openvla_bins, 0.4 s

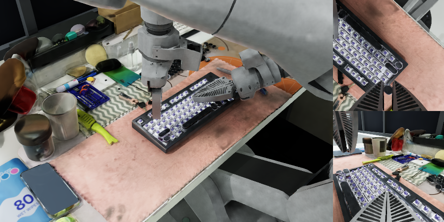R 90 -39 1073, -94 33 12, -14 -67 73, 0. L -24 1 931, -4 73 69, -6 68 -73, 16. Camera 723, 0 -75 -67

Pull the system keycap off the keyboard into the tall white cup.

128 128 128 128 128 128 0 110 124 128 132 128 134 22
